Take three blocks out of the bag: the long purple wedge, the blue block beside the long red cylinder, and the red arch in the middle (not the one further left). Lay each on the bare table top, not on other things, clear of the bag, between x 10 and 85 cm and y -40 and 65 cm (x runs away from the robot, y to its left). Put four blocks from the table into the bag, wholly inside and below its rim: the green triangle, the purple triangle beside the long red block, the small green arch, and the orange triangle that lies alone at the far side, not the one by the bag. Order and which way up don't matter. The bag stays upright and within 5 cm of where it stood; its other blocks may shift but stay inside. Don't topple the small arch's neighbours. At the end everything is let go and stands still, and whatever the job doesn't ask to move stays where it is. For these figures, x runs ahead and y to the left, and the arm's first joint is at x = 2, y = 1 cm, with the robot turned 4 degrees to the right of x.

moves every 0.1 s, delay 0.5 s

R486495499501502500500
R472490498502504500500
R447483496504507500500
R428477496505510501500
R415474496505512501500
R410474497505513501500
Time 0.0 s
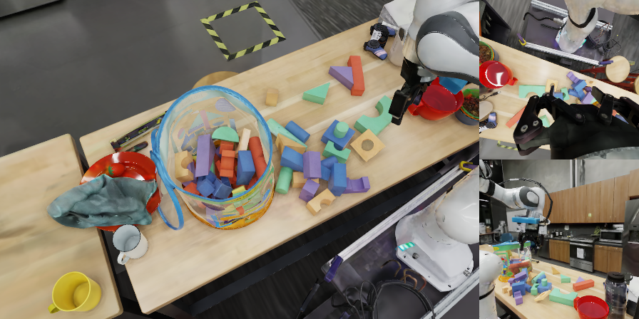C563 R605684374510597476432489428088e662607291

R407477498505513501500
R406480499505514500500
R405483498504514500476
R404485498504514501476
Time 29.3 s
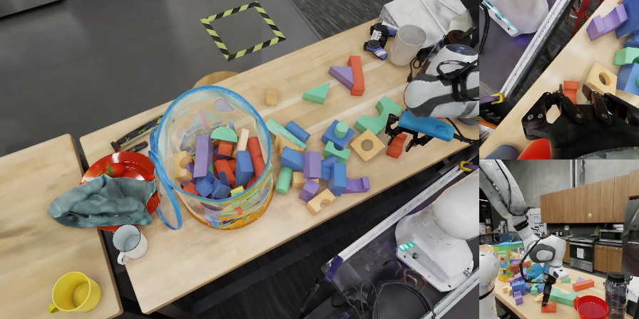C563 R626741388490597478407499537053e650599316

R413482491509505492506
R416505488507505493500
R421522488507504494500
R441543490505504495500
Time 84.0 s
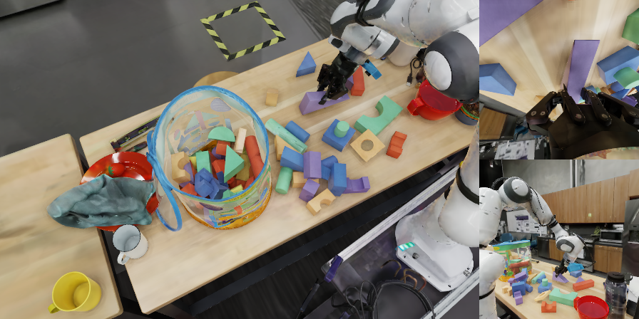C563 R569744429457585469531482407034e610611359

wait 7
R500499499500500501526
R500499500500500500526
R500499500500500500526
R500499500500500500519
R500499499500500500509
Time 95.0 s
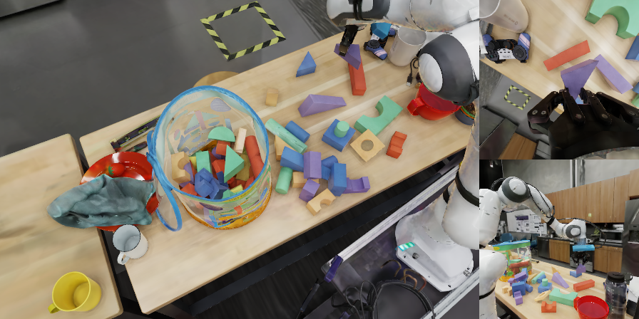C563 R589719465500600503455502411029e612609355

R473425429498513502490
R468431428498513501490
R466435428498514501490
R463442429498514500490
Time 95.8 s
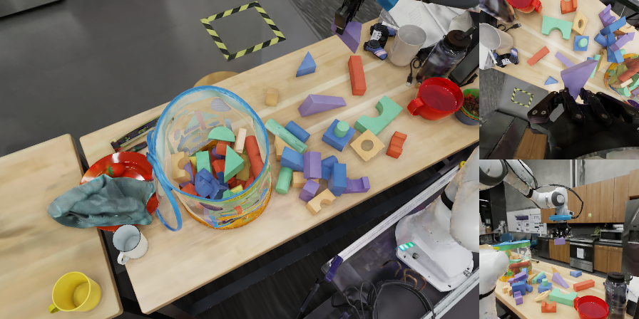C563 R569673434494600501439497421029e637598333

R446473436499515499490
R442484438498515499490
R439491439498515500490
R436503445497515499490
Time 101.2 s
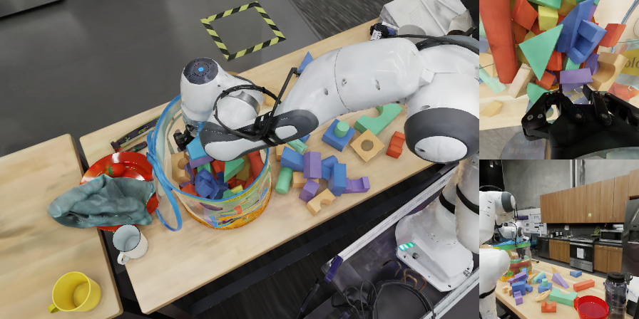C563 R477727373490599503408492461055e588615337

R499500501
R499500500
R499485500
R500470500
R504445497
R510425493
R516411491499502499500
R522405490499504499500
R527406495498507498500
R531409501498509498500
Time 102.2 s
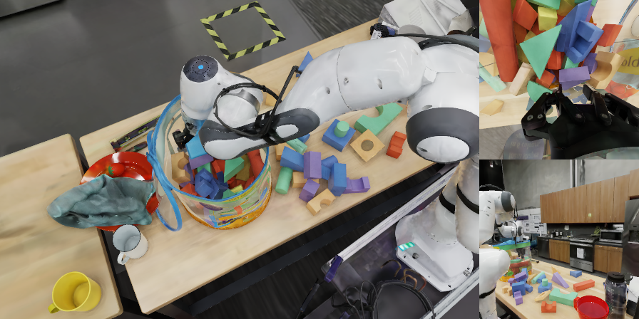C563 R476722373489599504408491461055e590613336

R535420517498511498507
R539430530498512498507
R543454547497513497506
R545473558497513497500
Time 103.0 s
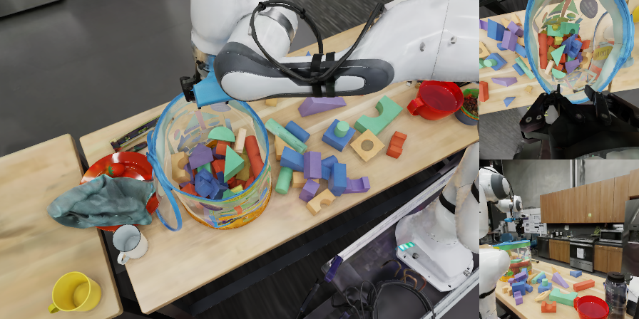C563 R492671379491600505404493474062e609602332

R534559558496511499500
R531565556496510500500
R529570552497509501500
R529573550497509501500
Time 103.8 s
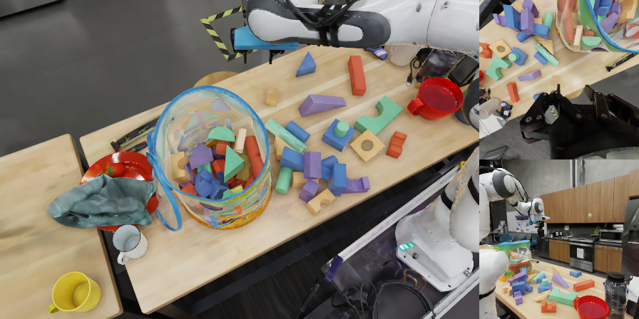C563 R519688419501600503400501504062e609604341

R510569519499500503500
R503564511499499503500
R497552505499498503500
R495543503499498503500
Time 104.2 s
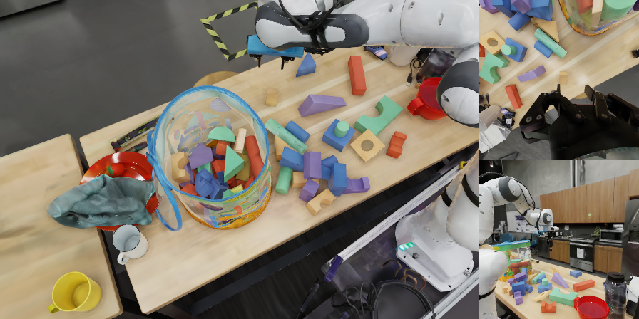C563 R529710433503600501401503513062e605608347

R494527502499498503500
R494515502499498503500
R494507502499499504500
R494503502499499504500
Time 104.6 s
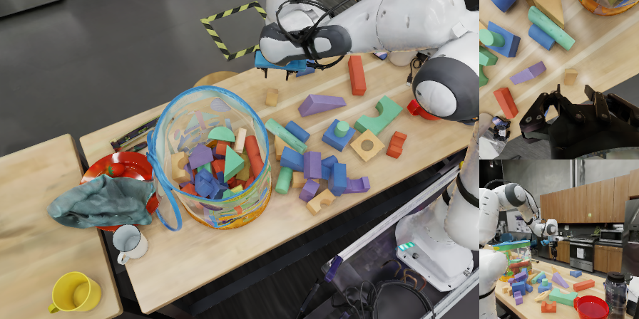C563 R533730437503600501401503514062e600613353

R494502502500499504500
R495503502500498503500
R496503501499499503500
R498503500
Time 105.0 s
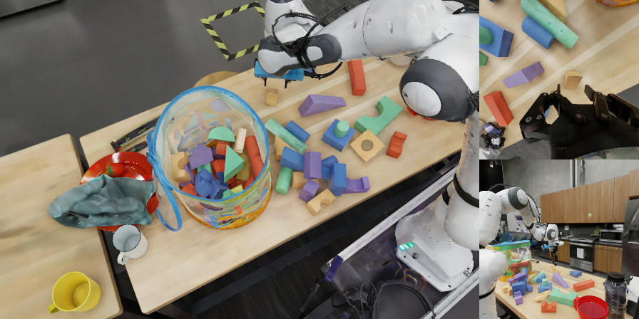C563 R533736437503600501401503514062e597615355

R499503500
R500502501
hold
hold
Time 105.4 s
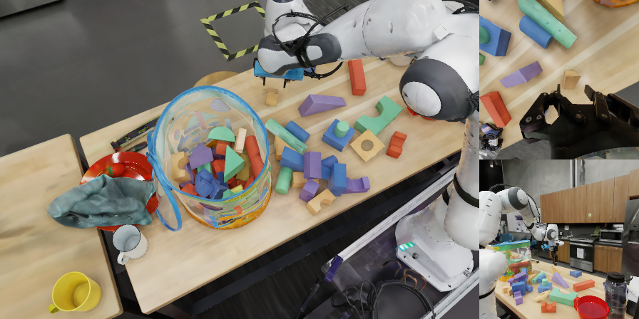C563 R532736438501600500401501513062e597615355

hold
hold
hold
R500503500
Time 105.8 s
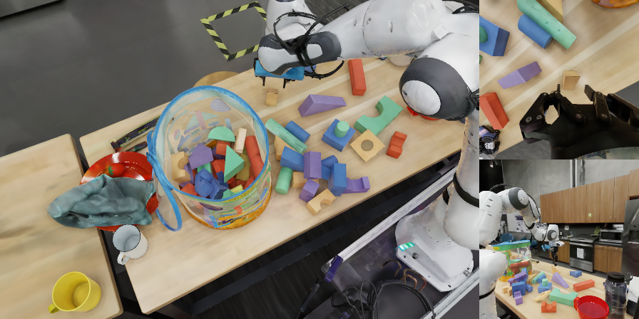C563 R532736438500600500401500513062e598616356

R500506500
R499509501
R499511501500501500500
R499511501
R500511501500502500500
R500509501
R500509500
R500509500
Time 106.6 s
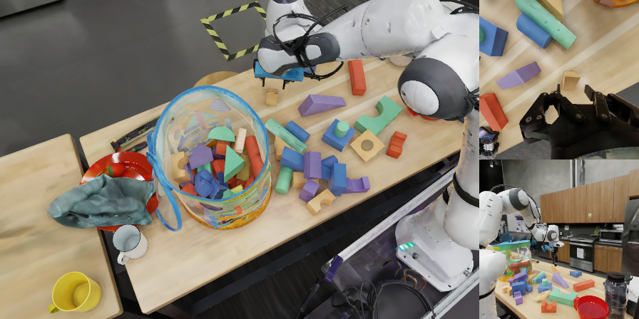C563 R532738438500600500401500513062e597616356

R500509500
R500510500501502499500
R500510500
R500511499
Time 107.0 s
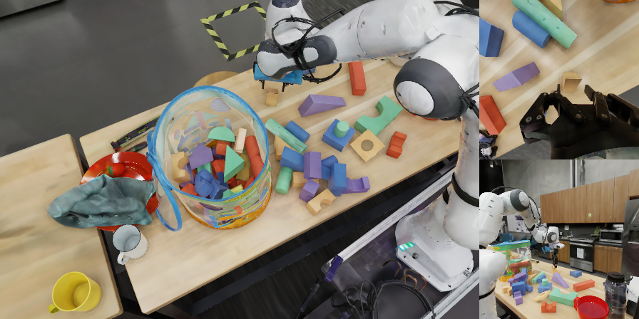C563 R532741438500600500401500514062e596617357

R500509499
R500509499
R500509499
R500509499
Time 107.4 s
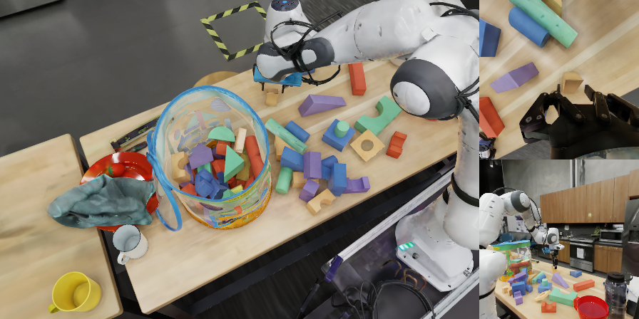C563 R531744438500600500401500514062e595619357

R500510499
R500508499
R500508499
R500508499
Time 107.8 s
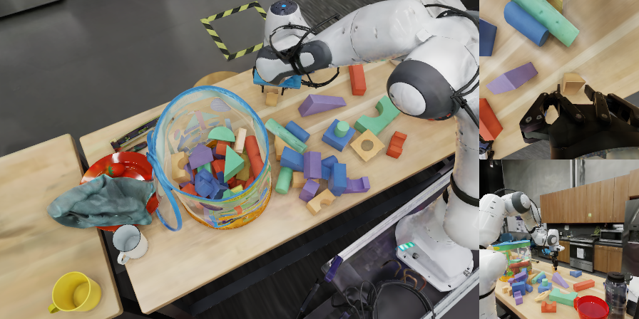C563 R532746438500600500401500514062e594620358

R500506499
R500504499
R500502499500502500460
R500500499500502500460
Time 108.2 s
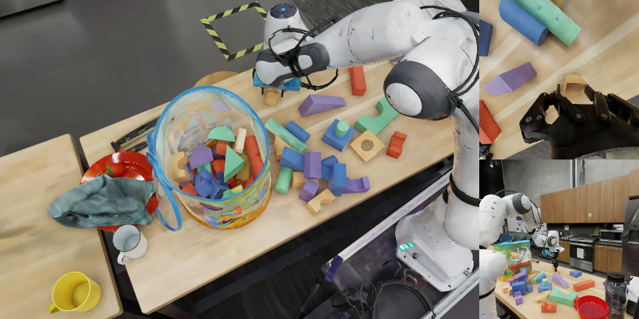C563 R532749438500600500401500514062e593621359

R500500499500502500460
R500500499500502500460
R500500499500501500460
R500500499500501500469
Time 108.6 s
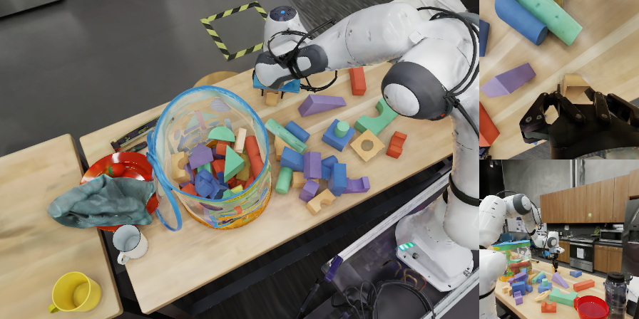C563 R532751438500600500401500515059e593621359

R500500499500500500468
R500500499500500500468
hold
hold
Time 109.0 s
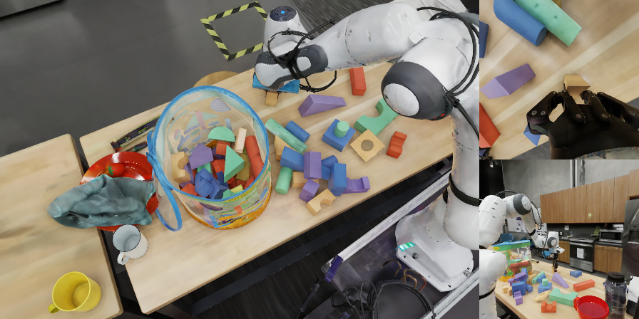C563 R531751438500600500401500516032e592621359

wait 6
R501486500
R501474500
R500449499
R501428497
R499410491499501498490
R497401487
R492400480499502497490
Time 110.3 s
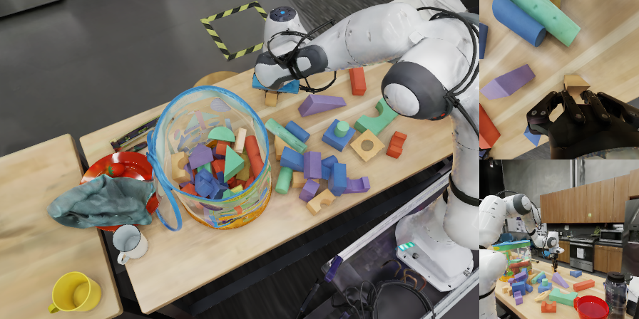C563 R531750438500600501401500516032e594620358

R489403474500502497490
R484409469500502497490
R481414465500502496490
R477420460500502496490
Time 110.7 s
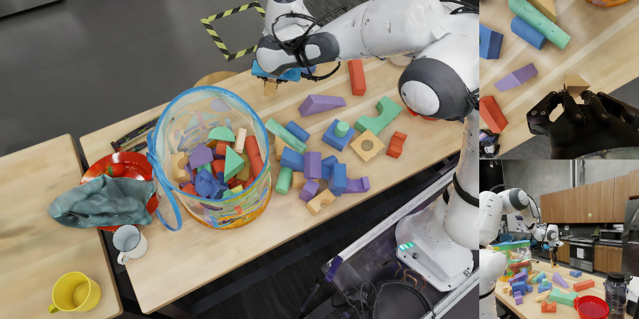C563 R529729437498600500401498517032e599614354

R474424457500503496490
R470430451501503496490
R467434448501503496490
R464442442501503496490
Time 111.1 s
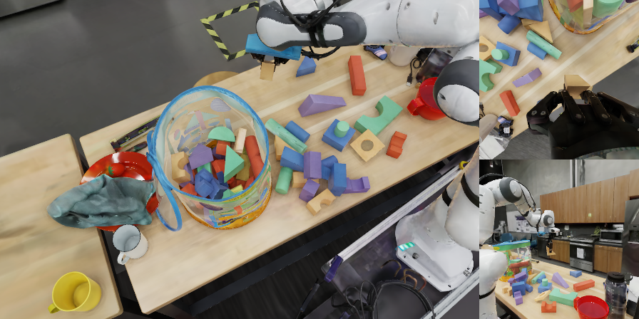C563 R523701428497600500402497519032e607607345

R461448439501503496490
R459460435501503496490
R457470433501504496490
R457486431501504496490
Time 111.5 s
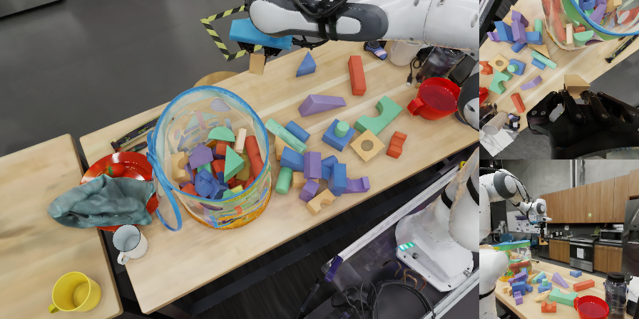C563 R514680413497600499402497521032e610604339

R457499431501504496490
R459521436501503496490
R462539441502503496490
R470560455502503497490
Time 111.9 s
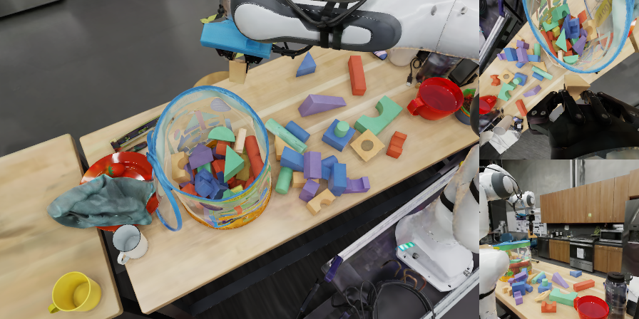C563 R501667391497600499403497523032e609603335

R479576466502503498490
R493586483502503498490
R504588495502503498490
R510580505502502499490
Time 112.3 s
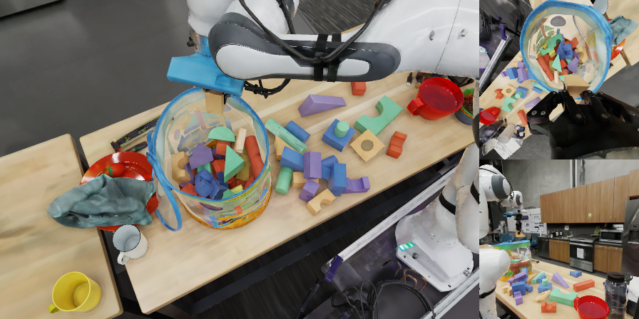C563 R490669367498600498403499526032e605604331

R513571509503502499490
R510557509
R507547509
R503533507
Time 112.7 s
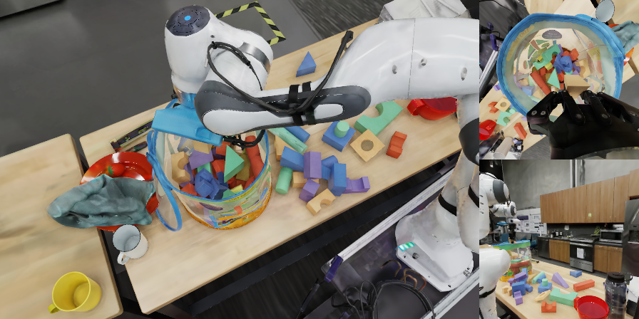C563 R485693357500600498404500528032e600606330

R501523507
R500513507
R500506507
R500502507
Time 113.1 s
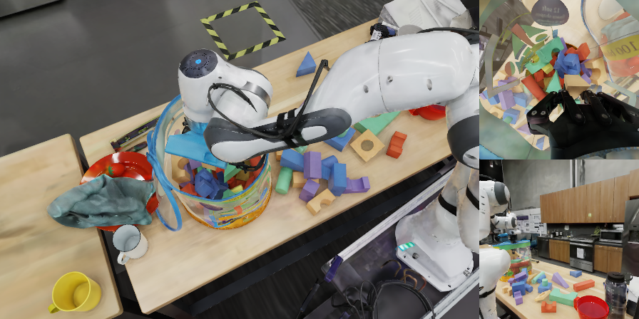C563 R488713358500600498404501529032e597607331

R500500507
R500500507
R500500507
R499500506
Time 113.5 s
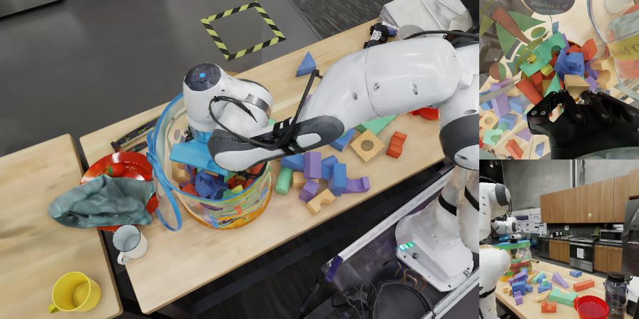C563 R488719358500600499404501530032e596608331

R499500504
R498500501
R498500500
R498500499
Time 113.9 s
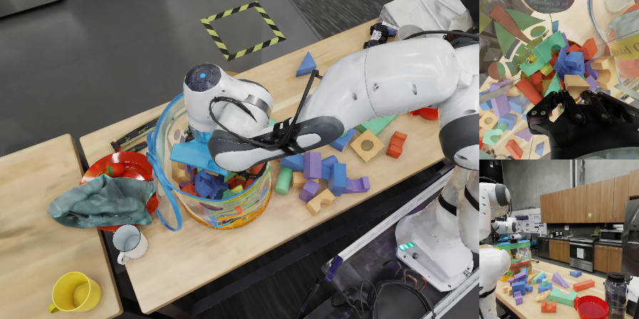C563 R488719359500600499405500530032e596608331

R498500499
R498500500
hold
hold
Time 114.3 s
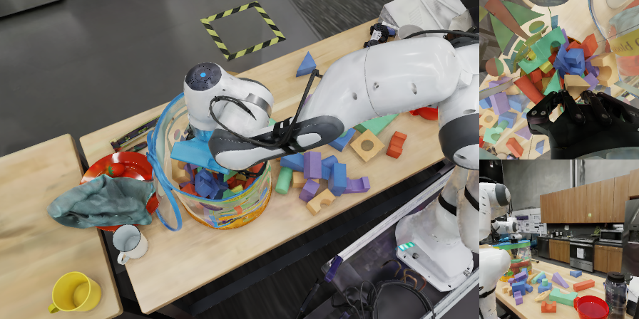C563 R488719360500600500405500530032e596608331

hold
hold
hold
hold
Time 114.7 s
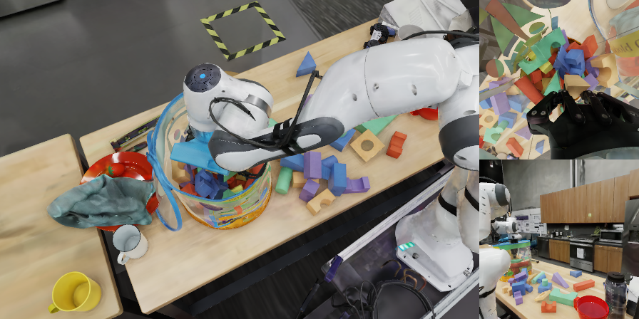C563 R488719360500600501405500530032e595609331

hold
R501500499499500500522
R501500499499500500522
R501500499499500500522
R501500499499500500516
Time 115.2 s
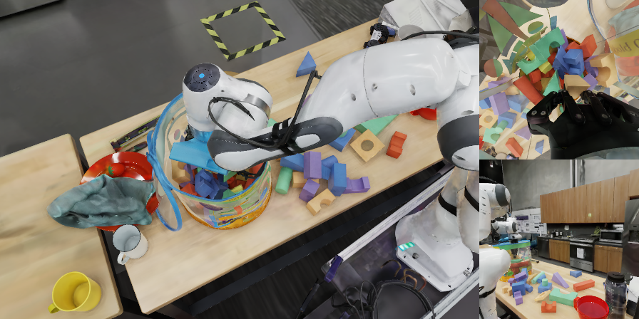C563 R488719360500600501405500530032e595609331

R501500499499500500507
hold
hold
hold
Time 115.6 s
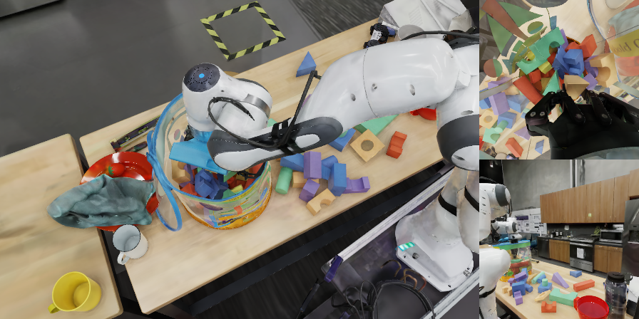C563 R488719360500600501405500530047e595609331

hold
hold
hold
hold
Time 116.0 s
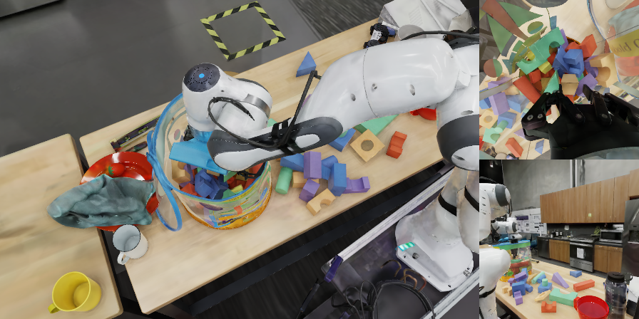C563 R488719360500600501405500530054e595609331

R501486500
R501472500
R502447500
R503427500
R505411502500499500534
R508405503500499500534
R509408505500499500532
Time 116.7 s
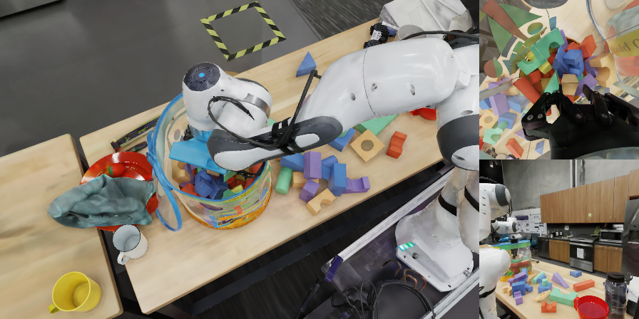C563 R487718360500600500405500530054e596608331

R509415506500499500522
R507430506500499500513
R504442505
R502465503
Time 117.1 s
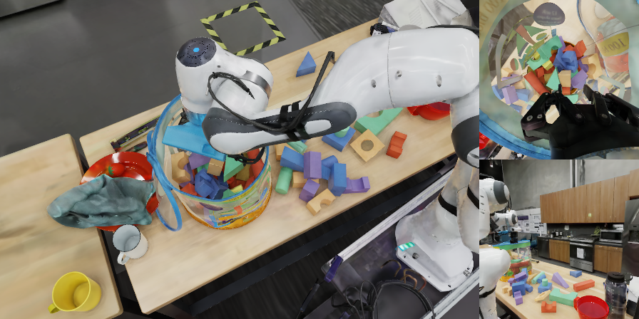C563 R487696360500600500405500531066e601606330

R501482502
R500494502
R500499502
R500500502
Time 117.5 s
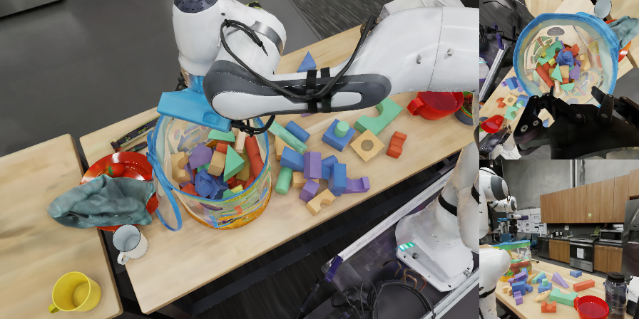C563 R490672362499600500405499531088e605603329

R500500502
R500499502
R499499502
hold
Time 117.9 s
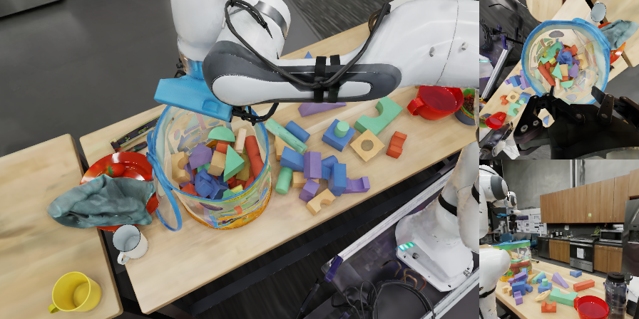C563 R490668362499600500405499530088e606603329

hold
hold
hold
hold
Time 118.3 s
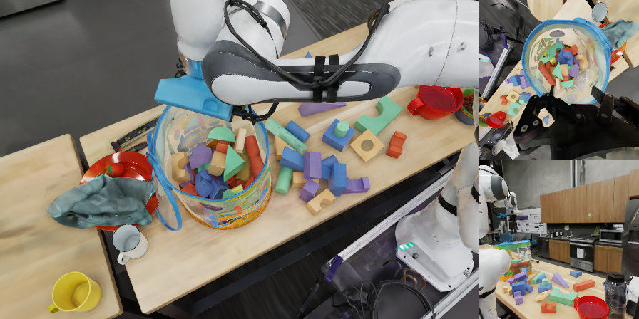C563 R490668362500600500405500530088e605603329

hold
hold
hold
hold
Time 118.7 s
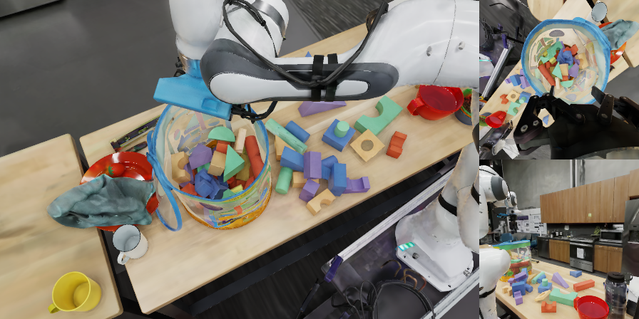C563 R490668362500600500405500530088e605604330

hold
hold
hold
hold
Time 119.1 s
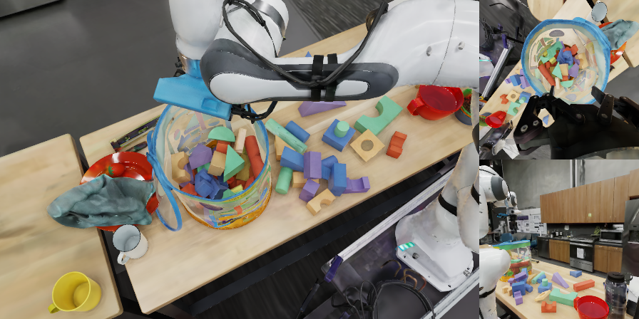C563 R490668362500600500405500530088e605604330

hold
hold
hold
hold
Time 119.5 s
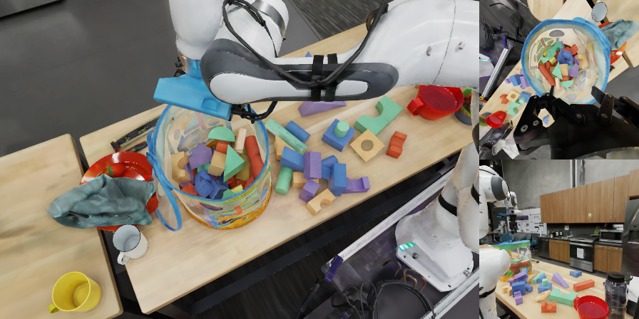C563 R490668362500600500405500530088e605604330

done
